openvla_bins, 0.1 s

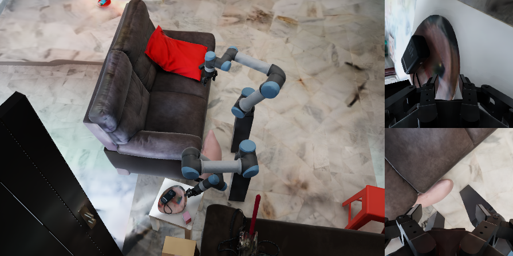R 133 -353 2849, 2 58 82, 75 -55 37, 85. L -36 530 2869, -71 51 48, 67 29 68, 34. Camera 3057, 0 -57 -82

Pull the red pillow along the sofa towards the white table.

128 128 128 128 128 128 255 131 120 118 129 131 126 103
